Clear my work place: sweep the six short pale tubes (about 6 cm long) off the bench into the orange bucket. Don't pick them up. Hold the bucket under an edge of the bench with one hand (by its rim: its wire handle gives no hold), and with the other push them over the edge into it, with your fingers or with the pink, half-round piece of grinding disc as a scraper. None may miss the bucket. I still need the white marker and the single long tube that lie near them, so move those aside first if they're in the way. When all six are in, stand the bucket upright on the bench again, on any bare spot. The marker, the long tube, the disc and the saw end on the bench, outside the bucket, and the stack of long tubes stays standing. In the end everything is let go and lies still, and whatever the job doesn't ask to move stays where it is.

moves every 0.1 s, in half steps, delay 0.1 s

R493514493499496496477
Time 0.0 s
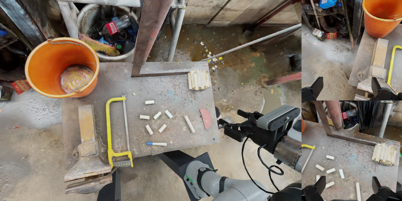C575 R602617258481587546593501537090e644576112 L436617191480586547592499540090e508578056

R486530486497490493477
R472556473496482487477
R462576463493474483493
R447602451491464478500
R441618441490458474500
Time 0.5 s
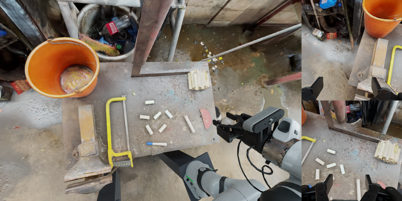C575 R597627253482590540589497546067e646576113 L436617191480586547592499540090e508578056

R436634436490452472500
R432640436490448472500
R430646436489446472500
R429648437488444474500
R427648439486444473500
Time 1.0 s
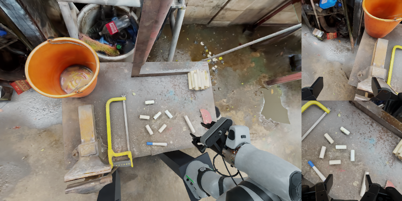C575 R585653240487595528569488572067e651572120 L436617191480586547592499540090e508578056

R427650439484442475500
R427650439482442477500
R425652437479442478500
R428658435477442480500
R430664432477444480500
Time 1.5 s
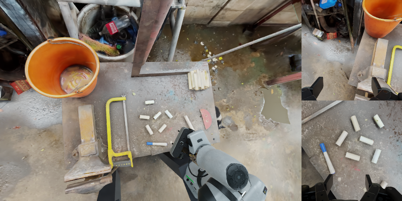C575 R571679228493599515537489592067e645559141 L436617191480586547592499540090e508578056

R436652436479448482500
R439636443478454486500
R447608463482464489500
R453588476485474493500
R465574490490484496500
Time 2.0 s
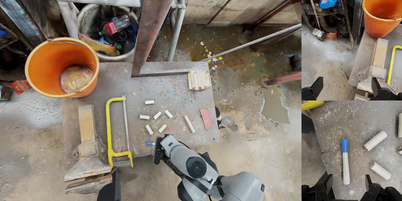C575 R563703217500600503510497599067e624549168 L436617191480586547592499540090e508578056

R474566496494490499500
R484562499496494499500
R488560500
R489554502
R491546503
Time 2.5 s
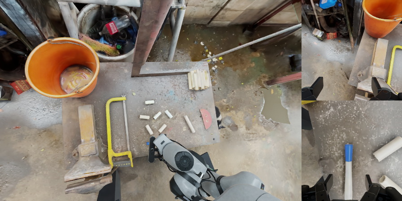C575 R560714216500600500506500600067e610551180 L436617191480586547592499540090e508578056

R493532505
R495520507
R494508509
R496504512
R496502510
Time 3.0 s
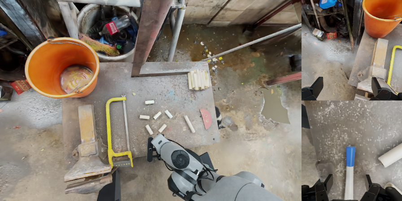C575 R560718215501600499505501600067e604553185 L436617191480586547592499540090e508578056

R498502510
R499502508
R499502506
R500502502
hold
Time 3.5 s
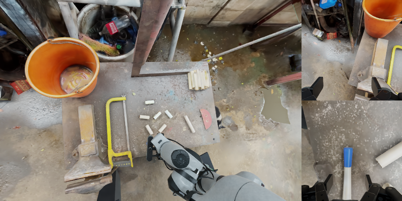C575 R559718216501600500506500600067e604553185 L436617191480586547592499540090e508578056

hold
hold
hold
hold
R500504498500500500478
R500510498500500500478
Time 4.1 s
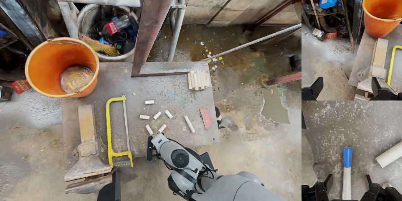C575 R560718216501600500506500600067e604553185 L436617191480586547592499540090e508577057

R500510498500500500460 L498504514495510503500
R502508498500500500460 L497510528493520507500
R502504500500500500460 L493518556486538514500
R500500500 L500500500500500500500
R500500500500500500512 L500500500500500500500
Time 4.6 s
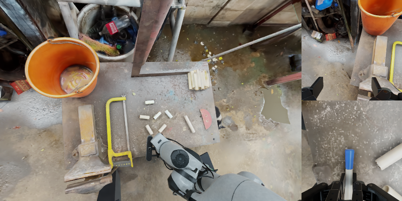C575 R559718216500600500506500600019e603553186 L436620194482587545595503532090e507575058

R500500500500500500512 L498492489
R500500500500500500512 L500490490
R500500500500500500505 L500490490
L500490490e510514491
L500490490e510514491
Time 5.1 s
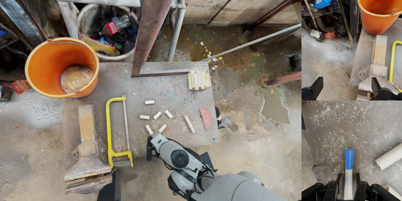C575 R559718216500600500506500600030e603553186 L436620194482587545594502533090e506574059

R500498500500500500470 L497494504499510506500
R500496500500500500470 L497498518496518510500
R500496500500500500471 L495506544489536514500
R500496500500500500482 L490514571485548520500
R500496500500500500482 L487524599478562523500
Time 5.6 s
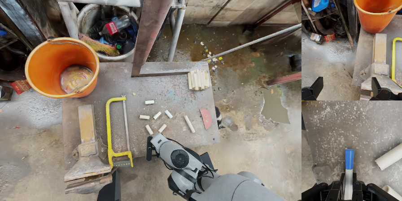C575 R559718217500600500506500600018e603553186 L436620196482587545597510521090e502571061

R500496500500500500482 L482532621474570524500
R500482500 L480536631470574523500
R498466502 L475538636470576523500
R493438505 L473538635472576524500
R491412507 L474538633474578524500
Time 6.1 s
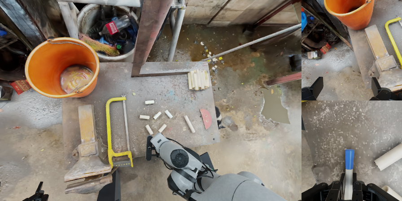C575 R558717217500600500507500600018e606553184 L435625214488591539593524473090e488559077

R507398517502506502490 L474536631474578522500
R528394527502512502490 L474536630476578522500
R574420545502528502490 L474536630478578521500
R611450561502542502490 L478536630479578519500
R644476571499556504490 L482538631479578517500
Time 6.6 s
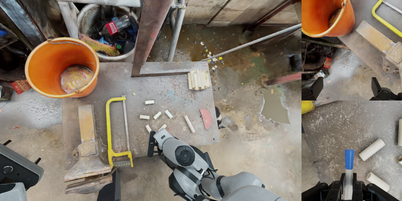C575 R563704226501600501519499598018e617549176 L431631234493595531564529428090e477551102

R660492573500562502490 L486538630479580515500
R660494573500566502490 L488540630480580513500
R655494577502566502490 L488540630480580511500
R649492578502566502490 L486540632482580509500
R647494577502566500490 L486542632484580510500
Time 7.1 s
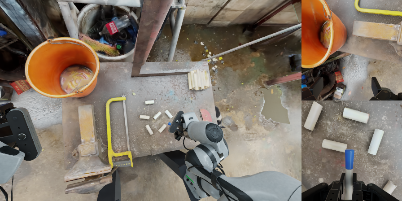C575 R593704243500600499559501581018e624549176 L428637254499597524516523404090e475551128

R641496580502564500490 L487546626487574508500
R636498586502564498490 L486550617487570508500
R619508579500556498490 L488556597489556504500
R602516570498548498490 L492560584491544503500
R571536550496534497490 L497566564494532499500
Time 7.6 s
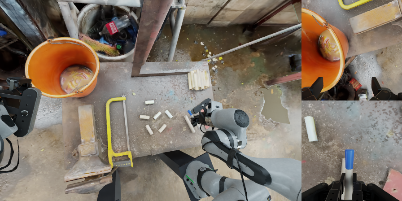C575 R620703257499600501586500551018e626550181 L426644271502599517475517405090e475558150

R545550536496524499490 L502570551494522497500
R519564521498514500490 L506572539496514497500
R504570513498508500490 L507574532499510496500
R499566508 L509576530501506496500
R493556505 L508578528
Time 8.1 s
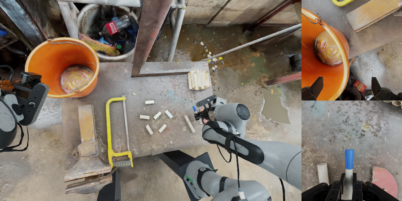C575 R626712261500600500592500540018e624552193 L426654276503599514467514407090e474564160

R491536507 L508572526
R491520507 L509568522
R491508507 L510552516
R491502505 L508536512
R491500505 L509526510
